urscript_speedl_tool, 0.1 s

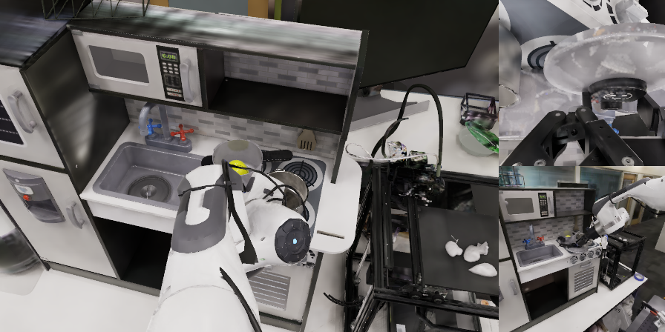R -65 753 574, -38 64 67, -87 0 -49, 50. Camera 1333, 0 74 68, 100 0 0

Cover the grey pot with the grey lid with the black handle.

speedl(in_tool([-0.027, 0.048, -0.079, 0.00, 0.00, 0.00]), a=5)
rq_move(228)
